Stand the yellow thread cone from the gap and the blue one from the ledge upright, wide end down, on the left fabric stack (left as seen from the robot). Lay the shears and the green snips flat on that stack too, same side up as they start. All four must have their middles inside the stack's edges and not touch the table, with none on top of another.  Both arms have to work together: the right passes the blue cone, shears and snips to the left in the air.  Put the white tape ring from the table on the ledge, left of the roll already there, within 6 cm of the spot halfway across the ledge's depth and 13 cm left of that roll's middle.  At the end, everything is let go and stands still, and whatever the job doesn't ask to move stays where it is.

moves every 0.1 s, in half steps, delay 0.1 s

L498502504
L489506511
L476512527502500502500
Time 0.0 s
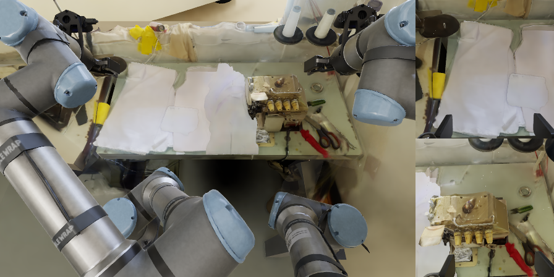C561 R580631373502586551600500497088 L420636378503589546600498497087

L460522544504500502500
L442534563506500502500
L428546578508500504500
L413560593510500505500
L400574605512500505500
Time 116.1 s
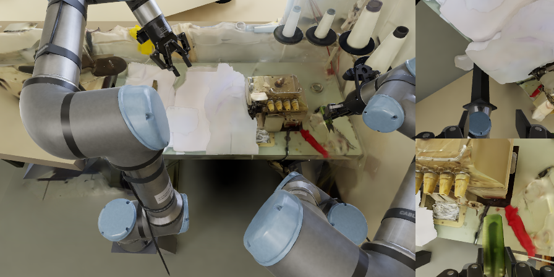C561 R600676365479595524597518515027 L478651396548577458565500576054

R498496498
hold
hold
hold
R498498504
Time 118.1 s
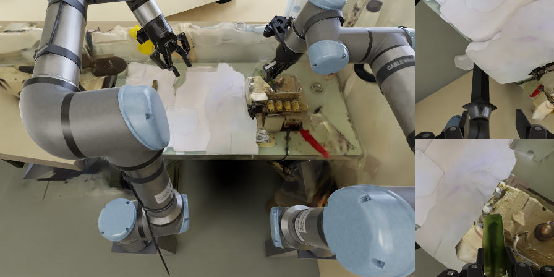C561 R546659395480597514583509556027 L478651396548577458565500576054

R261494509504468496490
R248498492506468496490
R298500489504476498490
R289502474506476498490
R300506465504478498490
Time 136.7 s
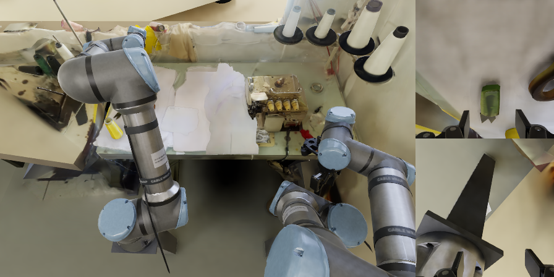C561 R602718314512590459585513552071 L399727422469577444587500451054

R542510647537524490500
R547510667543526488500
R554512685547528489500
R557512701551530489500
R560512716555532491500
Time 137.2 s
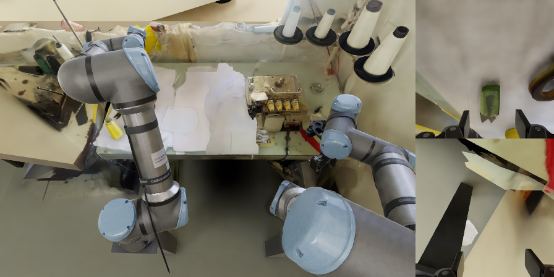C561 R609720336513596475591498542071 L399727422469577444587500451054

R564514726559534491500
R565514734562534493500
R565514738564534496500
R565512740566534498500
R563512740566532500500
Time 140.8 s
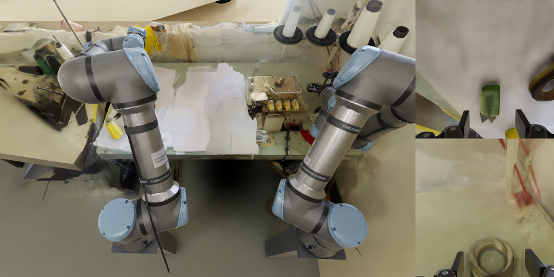C561 R632729447516558580598500480071 L399727422469577444587500451054

R501520514
R501520516
R501520516
R501518514
R501514510
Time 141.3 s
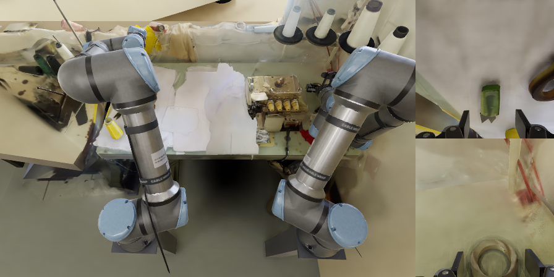C561 R632732449516558580598500480071 L399727422469577444587500451054

R502510508502500500460
R502506504502500500460
R502504502502500500460
hold
R502500500500500500460
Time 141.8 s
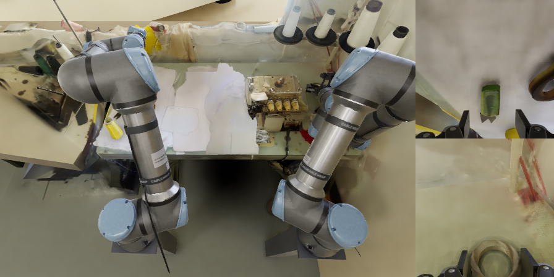C561 R632734450516557580598500480055 L399727422469577444587500451054

R502500500500500500460
R502500500500500500460
R502500500500500500460
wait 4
R500488500
R500476500
R500464500
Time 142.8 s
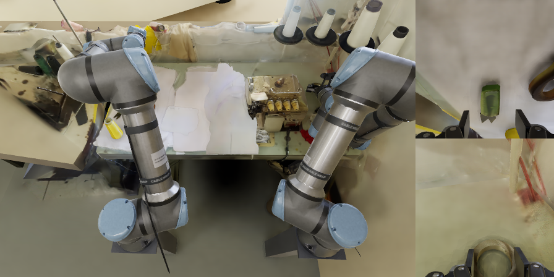C561 R632733450516557580598500480048 L399727422469577444587500451054

R500462500
R500470500
R500480500
R500488500
R500492498
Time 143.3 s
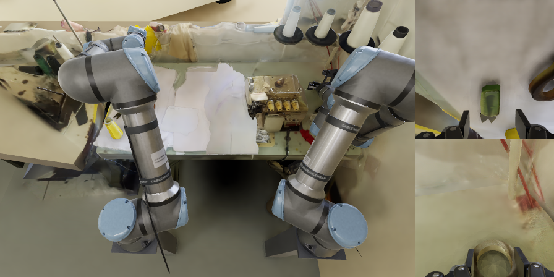C561 R632729451516557580598500480048 L399727422469577444587500451054

R500496498
R500498498
R500500500
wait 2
R500500500
R500498494496500500490
R501494486490500499490
R501492474484498499490
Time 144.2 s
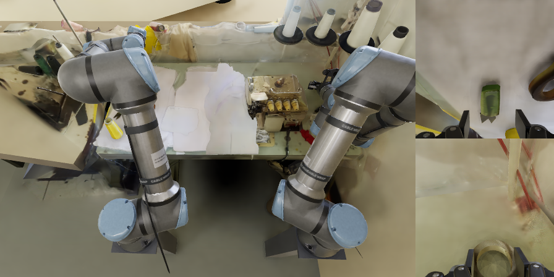C561 R632728450516558580598500480048 L399727422469577444587500451054

R500488460478498497490
R499484444472496496490
R496482428466494496490
R491480409460492498490
R486480391456490500490
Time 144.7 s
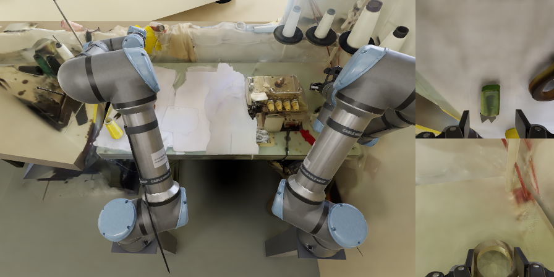C561 R632726444516566573598497482048 L399727422469577444587500451054

R477482371452488499490
R468484352448486501490
R459486333446484501490
R448490315444482503490
R439492300444480505490
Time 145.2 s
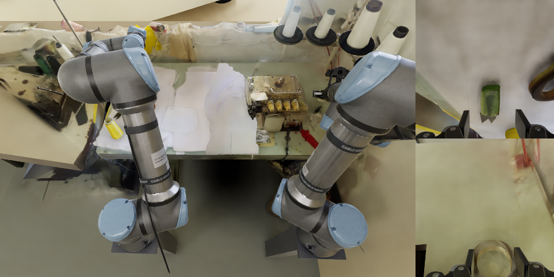C561 R629724425512583555599493490048 L399727422469577444587500451054

R430496288442478507490
R420500277443476509490
R412504273443474511490
R407506270445474513490
R404510272449474515490
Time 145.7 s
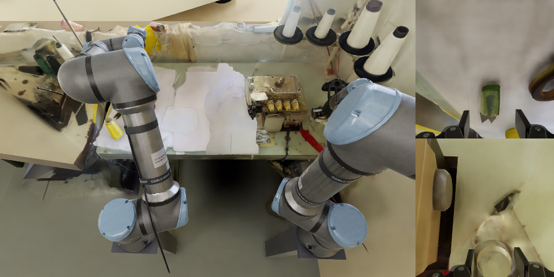C561 R618723394504595530600495503048 L399727422469577444587500451054

R404510278451474515490
R406512288455476518490
R409512303459476518490
R414512321463478516490
R423512341467480516490
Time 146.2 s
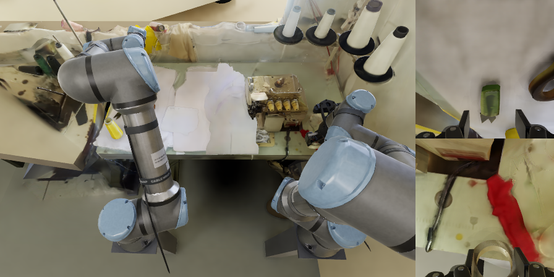C561 R604724361493600505598506516048 L399727422469577444587500451054

R433512366473484513490
R446510393477488511490
R460508422483490509490
R475504449490494505490
R486502469494496504490
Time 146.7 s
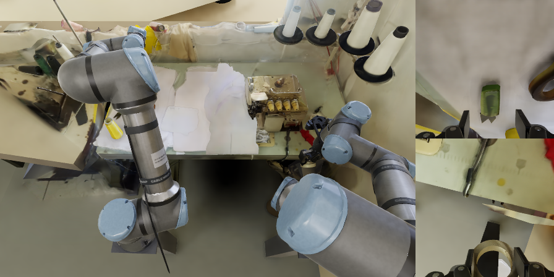C561 R595725343487599491596515523048 L399727422469577444587500451054

R493502484
R496502492
R498502496
hold
hold
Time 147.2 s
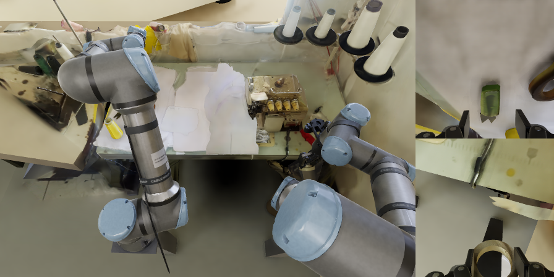C561 R593726340486598489596516524048 L399727422469577444587500451054

R498492504500500498490
R497472522502500492490
R491438548505498482490
R477396581512496473490
R456354608520496465490
R425314626528496461490
R391282630538496464490
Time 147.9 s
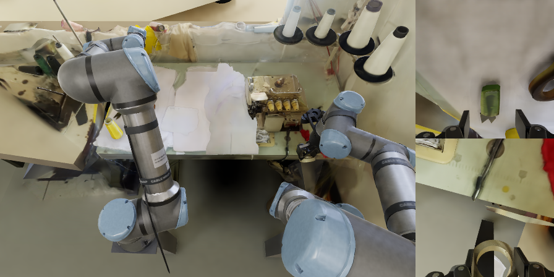C561 R591715348496600492597506525048 L399727422469577444587500451054

R402324601532498474490
R379312589537498478490
R362306572541498484490
R350300560543498488490
R380342541534500494490
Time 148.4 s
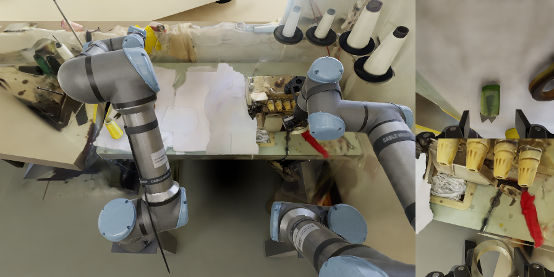C561 R576687363511599510596487526048 L399727422469577444587500451054

R388360526530500498490
R415394513524500499490
R442426507516500501490
R462454504510500501490
R480474503506500500490
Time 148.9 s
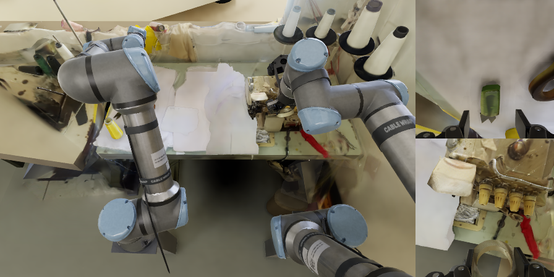C561 R560667368513596525595481524048 L399727422469577444587500451054

R488486501
R494492502
R496494502
R498496502
hold
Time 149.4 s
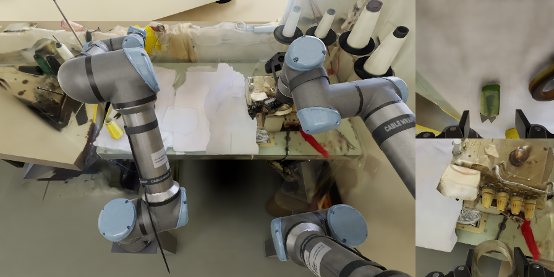C561 R558665368513596526595480524048 L399727422469577444587500451054

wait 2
R500498508
R492490530504500502490
R484480563508500502490
R472466607512500505490
R460456652516500507490
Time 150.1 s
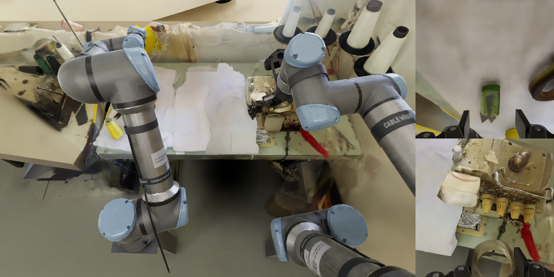C561 R557664371513595528595480523048 L399727422469577444587500451054

R445448697522500509490
R433446739525502511490
R445460695522502509490
R438466721523502511490
R428476748525500513490
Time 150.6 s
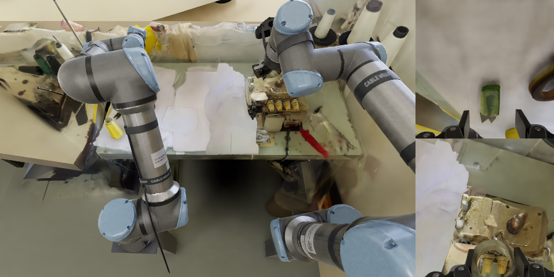C561 R549656402509592539596483520048 L399727422469577444587500451054

R441484701521500511490
R429494736525500511490
R419508764527500514490
R434510715523500511490
R422528744525500513490
